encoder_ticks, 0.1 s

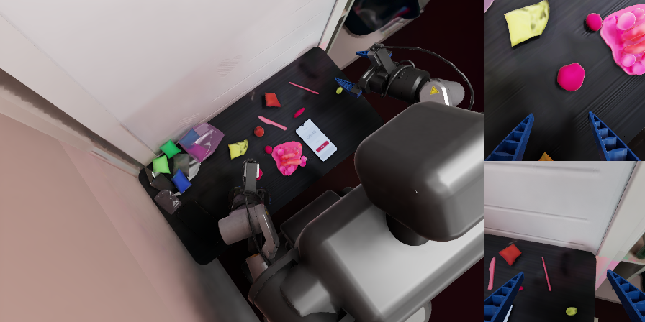R joints 19 -7 -26 -121 123 -57 42, 341 -313 191, 79 22 -57, 26 -97 -2, 101. L joints 19 11 -19 -119 -164 -69 -64, 226 124 51, 31 -28 -91, -62 -79 3, 64. Camera 155 207 1243, 13 -10 -99, -58 -81 0
2269,1964,1748,667,3445,1398,2529,101,2261,2175,1837,695,177,1263,1320,64

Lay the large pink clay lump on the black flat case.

2269,1964,1748,667,3445,1398,2529,101,2215,2138,1826,723,174,1252,1414,65
